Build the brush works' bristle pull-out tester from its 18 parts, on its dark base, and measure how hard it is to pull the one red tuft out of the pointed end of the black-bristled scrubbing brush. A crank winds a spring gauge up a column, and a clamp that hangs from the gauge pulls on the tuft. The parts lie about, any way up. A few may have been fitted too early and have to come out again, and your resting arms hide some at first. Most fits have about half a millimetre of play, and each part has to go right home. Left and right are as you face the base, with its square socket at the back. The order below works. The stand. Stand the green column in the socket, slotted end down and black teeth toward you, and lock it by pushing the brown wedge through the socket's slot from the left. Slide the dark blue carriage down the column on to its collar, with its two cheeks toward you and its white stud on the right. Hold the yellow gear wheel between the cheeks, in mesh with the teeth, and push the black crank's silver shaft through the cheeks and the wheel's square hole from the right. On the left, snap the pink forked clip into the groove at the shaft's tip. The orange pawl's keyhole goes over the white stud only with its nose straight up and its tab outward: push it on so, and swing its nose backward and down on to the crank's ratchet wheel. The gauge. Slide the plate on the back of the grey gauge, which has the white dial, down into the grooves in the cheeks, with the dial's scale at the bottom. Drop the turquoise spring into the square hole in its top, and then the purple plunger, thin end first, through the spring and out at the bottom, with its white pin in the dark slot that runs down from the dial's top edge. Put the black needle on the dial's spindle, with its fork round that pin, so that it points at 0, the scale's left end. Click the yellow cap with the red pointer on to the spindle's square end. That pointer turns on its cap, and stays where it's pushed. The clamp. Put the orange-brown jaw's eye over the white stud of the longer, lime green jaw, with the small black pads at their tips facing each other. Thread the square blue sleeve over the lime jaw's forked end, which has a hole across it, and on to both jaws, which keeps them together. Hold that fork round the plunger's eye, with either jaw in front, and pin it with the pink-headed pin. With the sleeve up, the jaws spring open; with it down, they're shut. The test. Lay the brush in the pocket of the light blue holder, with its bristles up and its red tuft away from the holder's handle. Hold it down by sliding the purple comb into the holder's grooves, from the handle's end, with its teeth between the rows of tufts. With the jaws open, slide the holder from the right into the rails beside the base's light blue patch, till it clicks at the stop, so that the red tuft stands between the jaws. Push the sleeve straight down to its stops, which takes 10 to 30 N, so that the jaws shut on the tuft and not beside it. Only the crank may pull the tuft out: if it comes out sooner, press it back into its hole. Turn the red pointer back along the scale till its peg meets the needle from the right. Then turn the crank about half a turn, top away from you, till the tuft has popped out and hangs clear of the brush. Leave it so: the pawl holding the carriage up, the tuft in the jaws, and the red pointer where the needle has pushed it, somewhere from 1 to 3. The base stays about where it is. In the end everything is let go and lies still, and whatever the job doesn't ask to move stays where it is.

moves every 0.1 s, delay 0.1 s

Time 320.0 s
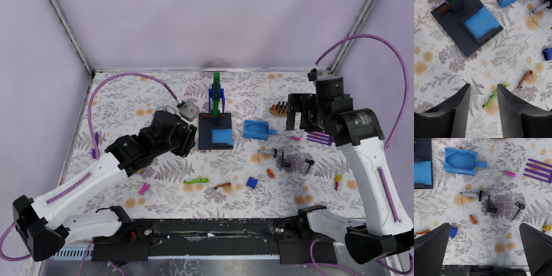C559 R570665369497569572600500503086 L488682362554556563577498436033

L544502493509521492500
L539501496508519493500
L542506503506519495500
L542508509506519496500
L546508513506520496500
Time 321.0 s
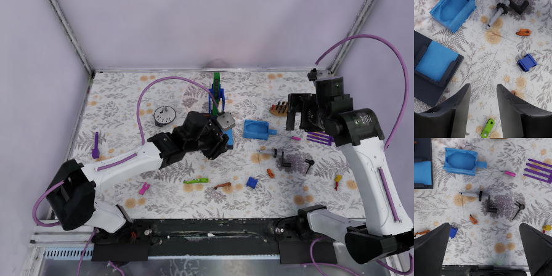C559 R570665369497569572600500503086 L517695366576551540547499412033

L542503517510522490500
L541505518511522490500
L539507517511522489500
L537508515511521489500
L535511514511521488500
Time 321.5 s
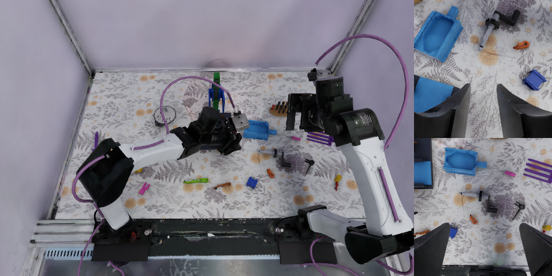C559 R570665369497569572600500503086 L531705373585546525528502404033

L533514513512522488500
L530514513512521488500
L528517511512521487500
L525517509512521487500
L522515507512520487500
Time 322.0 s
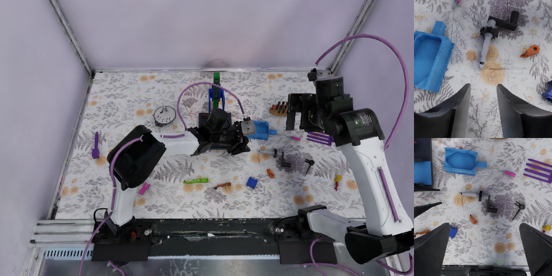C559 R570665369497569572600500503086 L541718377591540511509506401033

L517507505510517489500
L513503503510514489500
L511499502509513490500
L510500502508512491500
L507503502507510492500
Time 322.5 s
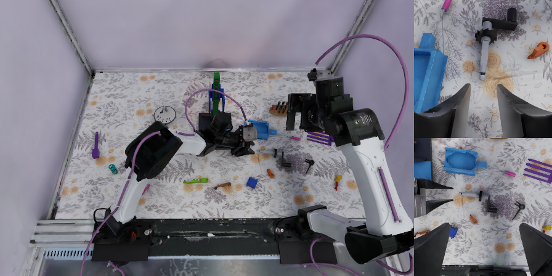C559 R570665369497569572600500503086 L547726379594533500496512401033

L505503502506509493500
L503499501505508494500
L503497501505507494500
L504496501505506494500
L504498501505506494500
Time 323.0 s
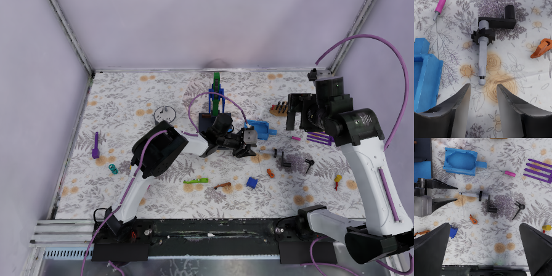C559 R570665369497569572600500503086 L550730379595531496491515402033

L505502501504506495500
L503500500503506496500
L502497499503506496500
L501494498503505496500
L500493499503505496500
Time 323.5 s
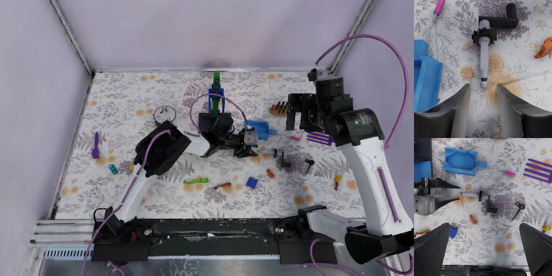C559 R570665369497569572600500503086 L551732379595529494489516402033

L500494499503505496500
L500495498503505496500
L500495499503504497500
L499497501502502498500
L498499501
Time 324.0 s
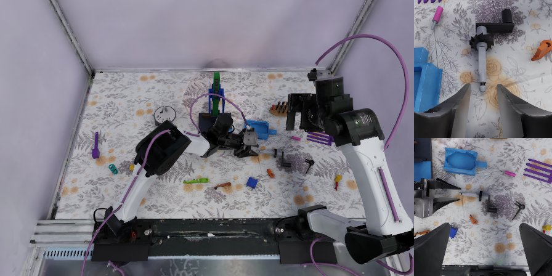C559 R570665369497569572600500503086 L551730379596527491486519403033

L498500502
hold
L499502500
L500502499
L500502499
L500502499
L500502499
L500502499
L500502499
L500502499
L500502499
L499502499
L499502499
L499502499
L499502499
L500502499
L499502499
L507505497500499500492
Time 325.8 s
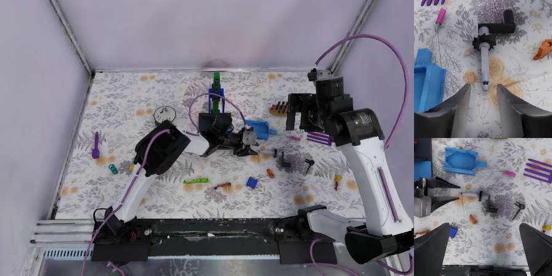C559 R570665369497569572600500503086 L551730379596526492486520403033

L514508496500499500492
L518510495500498500494
L518505496
L519496499502499497500
L517497501
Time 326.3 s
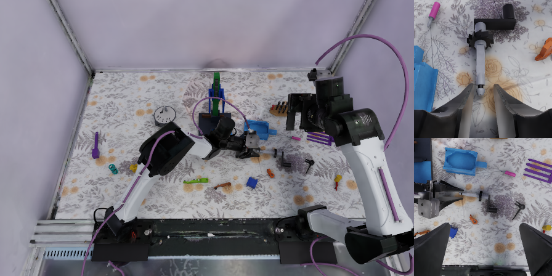C559 R570665369497569572600500503086 L554734378596528493487520403025

L516498502
L515499501
L514500500
L514500499
L513501499
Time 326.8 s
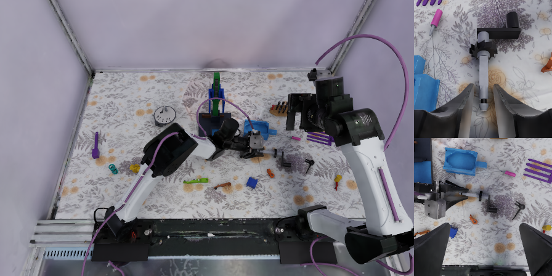C559 R570665369497569572600500503086 L558734379596526494488522403025

L511502499
L508502499
L506502498
L504502498
L504502498
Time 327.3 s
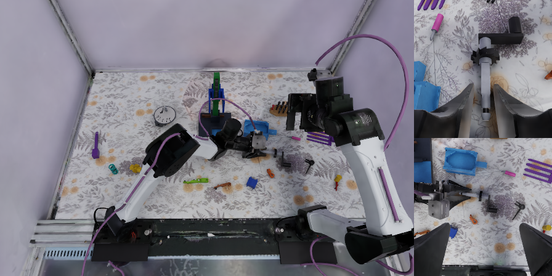C559 R570665369497569572600500503086 L560734379597525494488523403025

L504502498
L503502498
L501502499
hold
L499502499
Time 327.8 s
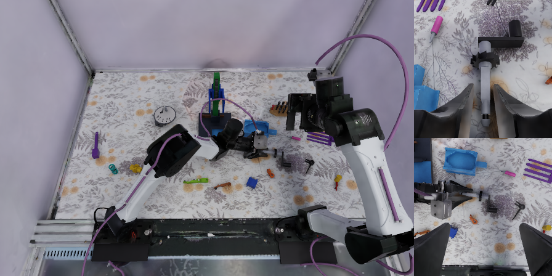C559 R570665369497569572600500503086 L561734379597525494489522403025

L499501499
hold
hold
hold
L499502499
L499502500
L499501500
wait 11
L499501499499500500476
L499501499499500500476
L499500501500500500485
L500500502501499500492
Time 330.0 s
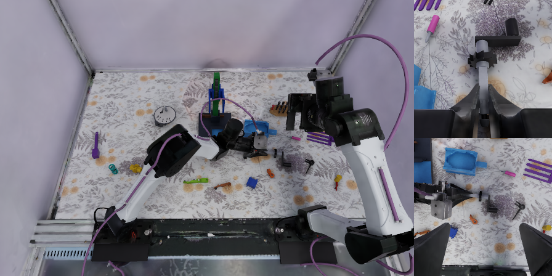C559 R570665369497569572600500503086 L561734378596526493487520403010

L500500501500499500492
L500500501500499500492
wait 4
R496493501499496499460 L500496500
R492486502499492498460 L499493499
R484479503499485496462 L499483500
R479481502498479495489 L499473500
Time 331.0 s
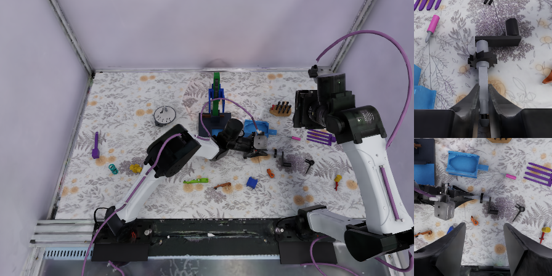C559 R569661370495568573600500506046 L561734378596526493487520403010

R475485500497475493493 L498459502502500499492
R476489498497474493500 L498444503504500497492
R481495497497479494500 L500442504506501495492
R482497496497481494500 L500430508512501490492
R482497496498481494500 L498422513516502487492
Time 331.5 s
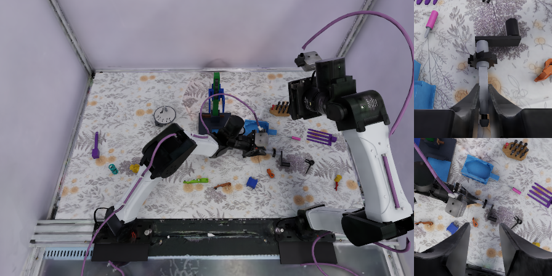C559 R561652372481567572595495530037 L559731377595531493488515402010

R481495498499480494500 L496419515519502486492
R487498498499485496500 L497429515517502487491
R486498498499485496500 L493428516519502486492
R484497497499484496500 L490428514521503485492
R481495498499482495500 L488426513522503485492
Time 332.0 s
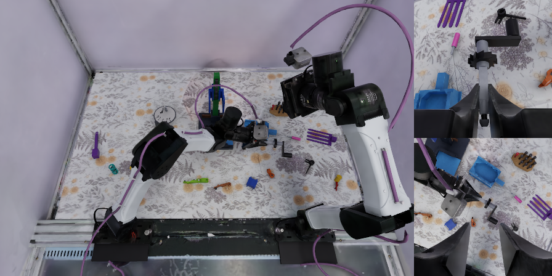C559 R556649372472567568588491546037 L557717380596527496489526404010

R478494498500480495500 L486417514526504483492
R484499497499484496500 L491424511523504484492
R483499496500483496500 L489423510525504484492
R485500496500485496500 L491430508523504485492
R480496497501481496500 L486426508526504484492
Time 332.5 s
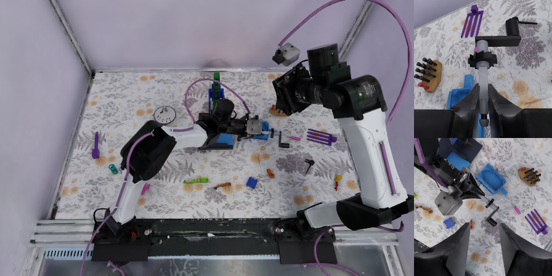C559 R550646372462567564578486561037 L553705384598522499491540409010

R476495497502478496500 L482418509530504482492
R481498497501482496500 L485425507527503483492
R486501496500486497500 L490431505524503484492
R483500495500484497500 L488430504526503484492
R477496495502480496500 L482427503529503483492
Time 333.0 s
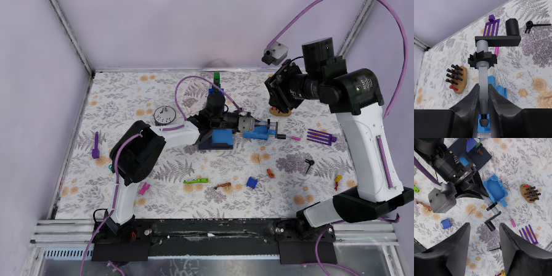C559 R544643372453566559565481573037 L548695386599515502493555417010

R479497496502482497500 L482431503527503484492
R476499495502480497500 L478423504531502483492
R476499494503478496500 L477420502534502482492
R479499494502482497500 L481431499529502485492
R475498494503480497500 L478430498531502484492
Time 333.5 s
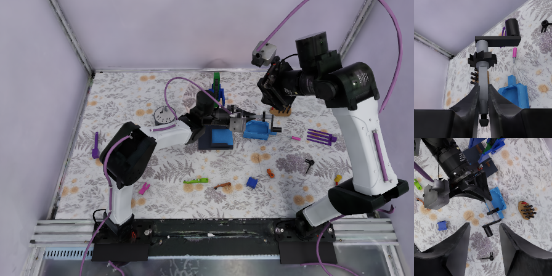C559 R536639371443564552549475584037 L541685387600508504497570428010

R474500493503478497500 L475429498533501484492
R471499493505477498500 L470429495536501484492
R471500493504477498500 L466425495538500484492
R479503494502484498500 L475432494533501485491
R482503496502487499500 L475435491534500486492
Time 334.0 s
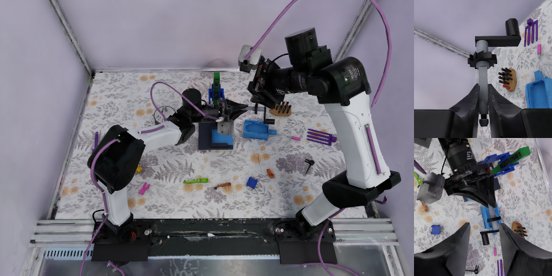C559 R528637370434562542529469591037 L533675388600499505503584446010

R484507496501490499500 L473439489534500486492
R487507496500492499500 L467441486536499487492
R489507498499494499500 L464437486539498486492
R492506500499495500500 L463435483541497486492
R493506500499496500500 L464438480541497486492
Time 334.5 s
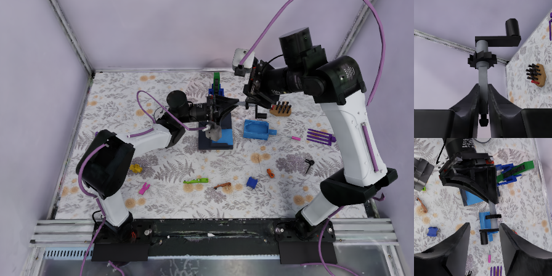C559 R524637369431562539521466592037 L525666385600492505510595470010

R493506500499496500500 L473447482534498488492
R494506501499497500500 L474451482532498489492
R495506501499497500500 L476455482530498490492
R496505500 L474458482529498490492
R497503500 L478458484526498491492
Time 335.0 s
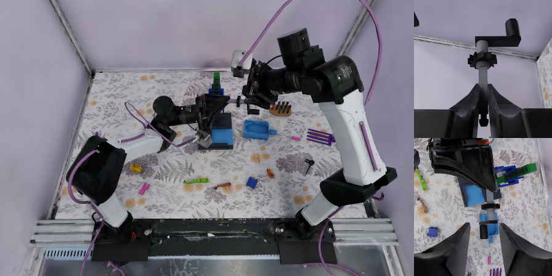C559 R523638369430562536519467592037 L517660382599485505515599494010

L480459484525499491492
L482463484523499492492
L482465484522499492492
L482466484521498493492
L484466485519498493492
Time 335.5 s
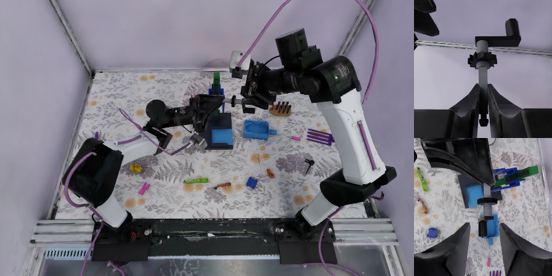C559 R523639369430562535518467593037 L514657379598481503518598507010

L483466485519498493492
L483467485519498493492
L484470487518498493492
L486471488516499494492
L488471489515499494492
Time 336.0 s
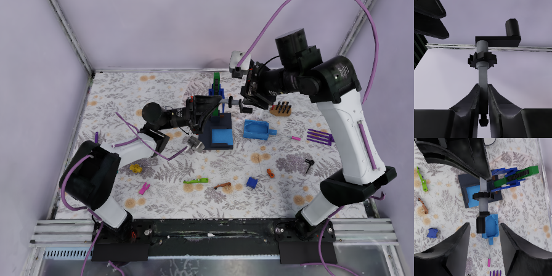C559 R523639369430562535518467593037 L511655377598480503519597515010

L489472490514499494492
L490472490513499494492
L490473490513499494492
L491476491511499495492
L493482493508499496492
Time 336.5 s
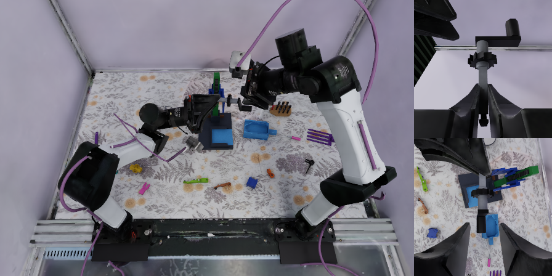C559 R523639369430562535518467593037 L510652376597477502522595521010

L497491497505500498492
hold
L501504502
L502505503
L502505503
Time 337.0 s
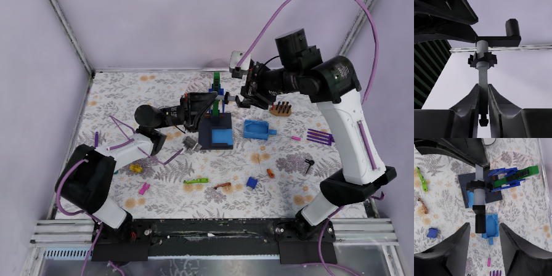C559 R523639369430562535518467593037 L508647374596474500525592529010

L502505503
L502505503
L502505503
L502505503
L502505503
L501503503
L501502501
hold
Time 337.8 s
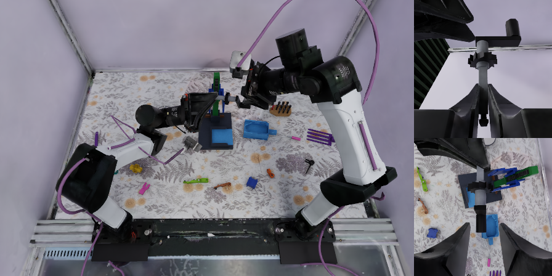C559 R523639369430562536518467593037 L508648374597474501525593528010

hold
hold
hold
hold
hold
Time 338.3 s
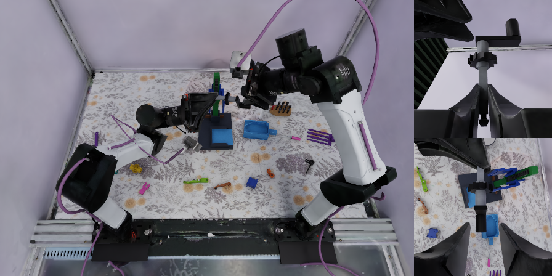C559 R523639369430562536518467593037 L508648375597475501524593527010

R496506500
R493511500
R492510500
R491504505502502502500
R491499509503502503500
R491499510503503503500
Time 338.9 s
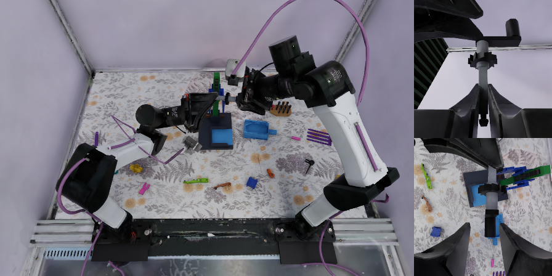C559 R521644367430564533515469594037 L508648375597475501524593527010

R492499509502502503500
R492500509502502502500
R492500508502502502500
R493500507502502502500
R494500507501502502500
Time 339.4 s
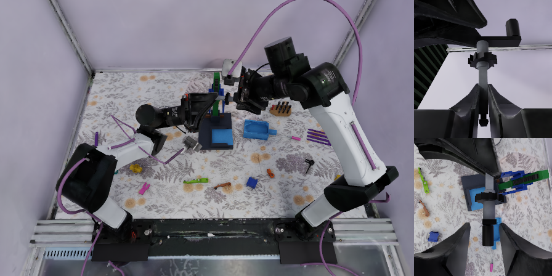C559 R518645369430563534516468593037 L508648375597475501524593527010

R496498506501502502500
R497496505502502502500
R497496505502502502500
R498497505
R498496504
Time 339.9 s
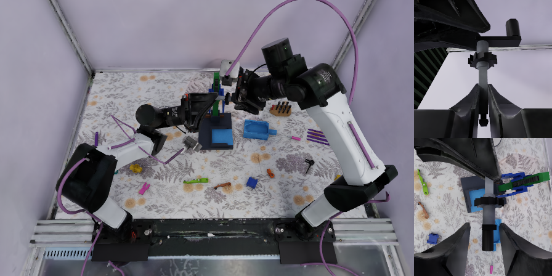C559 R517646370430563534516468593037 L508648375597475501524593527010

R499497503
R499498502
hold
hold
hold
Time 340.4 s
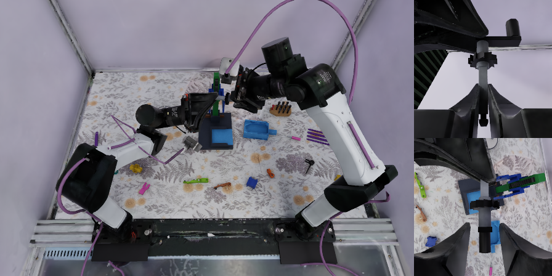C559 R517645371429561536518467593037 L508648375597475501524593527010

hold
hold
R501501500
R501502500498500500500
hold
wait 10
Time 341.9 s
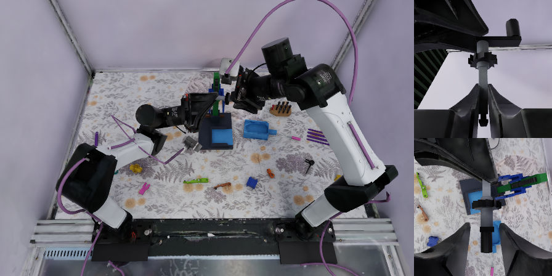C559 R517645370429561535518468593037 L508648375597475501524593527010

hold
R500501502
hold
hold
hold
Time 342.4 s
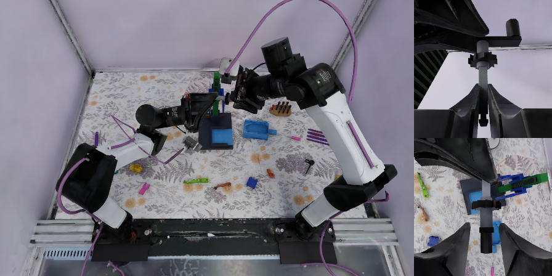C559 R517645370429562535518468593037 L508648375597475501524593527010

hold
R500499500501500500470
R500500500501500500470
R500500500501500500480
R500500499500499500492
R500500499500499500492
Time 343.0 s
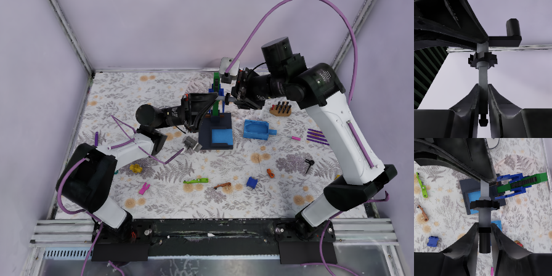C559 R517645371429562535518468593016 L508648374597475501524593527010

R500500499500499500492
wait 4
R500500500 L500499500500500500514
L501500499500500500509
L501500499500500500508
L501500498
R501499502 L495502498
R501499503 L491503498
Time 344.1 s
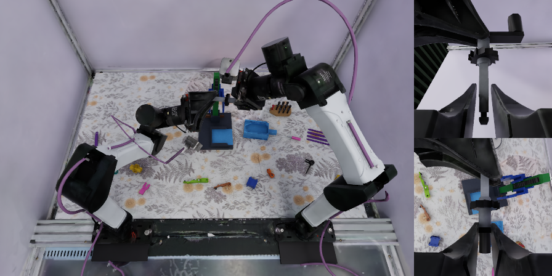C559 R517646370429562533517469594016 L508648375597474502524593527019

R501499502 L481506497
R500499502 L472510497
R507490511504500501490 L471518501494502503518
R515482521508498503490 L476522503489504505518
R514484534512497505490 L484523504485504505513
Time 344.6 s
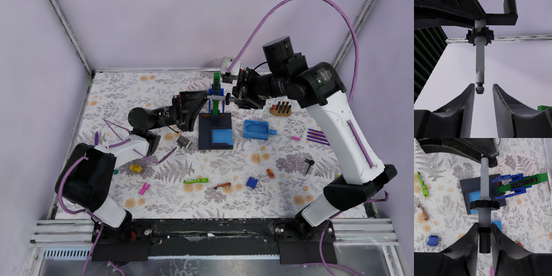C559 R518644372429561535518467593016 L501651378596474506524594525029

R508492540513495505490 L488524506483504505500
R497499543515492505490 L490526508481503506500
R491502534511492504490 L493522505485503505500
R491506537512493504490 L493525508483502505500
R493506540514493505490 L493526509482502505500
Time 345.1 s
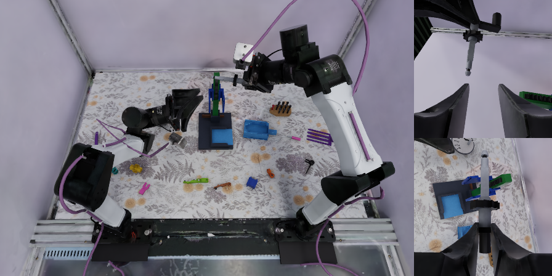C559 R523642385425553540517457588016 L496654381597476510523597512036

R496507546517493505490 L491529512479501505500
R497504537514495504490 L493526509482501505500
R497504537516494504490 L494527509481501505500
R498507538517494504490 L494527509480500504500
R502512543519493504490 L491527511479499504500
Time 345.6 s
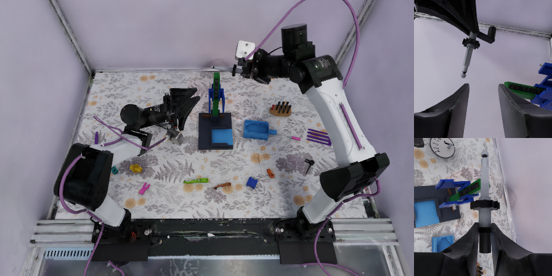C559 R523646398421544543515446583016 L494658385597480515521598497036

R502507534516495504490 L492522508483499503500
R502508533518495503490 L492522509482498503500
R504510532519494503490 L491521510481497502500
R508515535521494503490 L489521512479496502500
R514519535523494502490 L487520513478495502500
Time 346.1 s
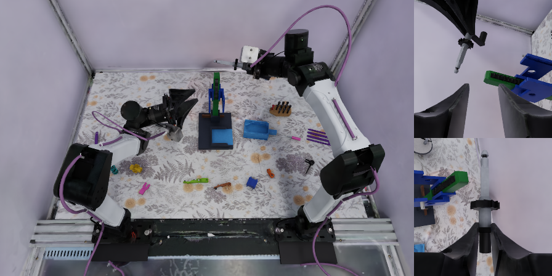C559 R527653411418535546513434574016 L492664390597485521520596480036

R516521533524494501490 L487519513478495501500
R513520528524494501490 L488517511479495501500
R515520522525494500490 L488516511479495501500
R517522517526494500490 L488515511479494501500
R516520512524494499490 L489512510482495500500
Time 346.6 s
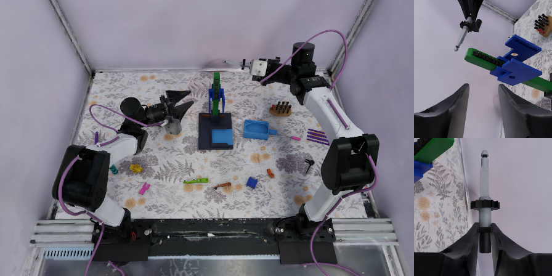C559 R535665422417524549511420558016 L488671395595492532521589459036

R518522506525495498490 L489511511481494500500
R519523500526495497490 L488512510481494500500
R516521495524495497490 L489510509482495500500
R515521489525495497490 L488510508482494500500
R514521485526495496490 L488511507481494500500
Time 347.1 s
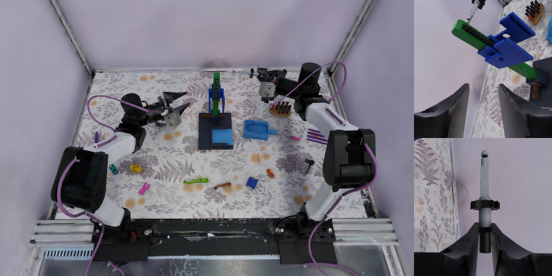C559 R544678423415515551507408539016 L484677399591500541525578443036

R511520482524496496490 L489509505483495500500
R508521476523497495490 L489510504483494500500
R504519471524497495490 L488510504482494500500
R501516469523497495490 L489509503483495500500
R490511471521498496490 L487510503482493500500
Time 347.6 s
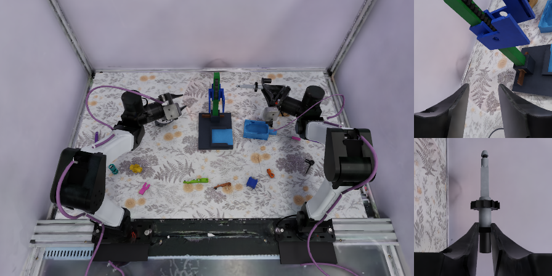C559 R548689415414507550502402518016 L480683403586511549531565431036

R480505475519499496490 L486513501480492500500
R476500482514500497490 L485516499477491501500
R476498489509500499490 L484517499476490501500
R484498497505503500490 L483517497475490501500
R491500500503504500490 L482518495475489501500
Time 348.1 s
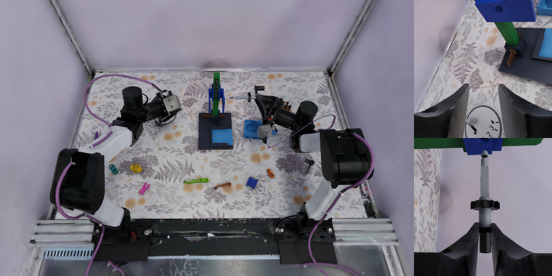C559 R541691408411502545498400501016 L475691405579526556540548422036

R496504501500505500490 L482519492475489502500
R498506500499504500490 L482519491475489502500
R500506501499504500490 L482519489475489502500
R501506500499504500490 L482519488475489502500
R500506500499504500490 L482521487474488503500
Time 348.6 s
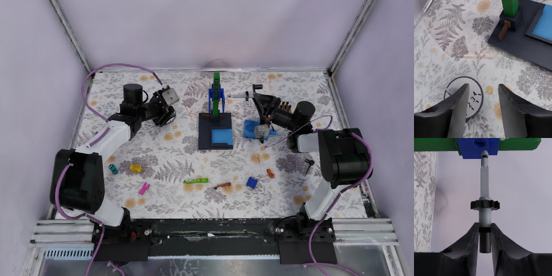C559 R540690408411501546498400498016 L468698404567545558551528419036

R500506500499504500490 L482522485473488503500
R500506499499503500490 L482524483473488504500
R501504499 L482527481472488504500
R501502500 L481527479472488504500
L482525478472488505500
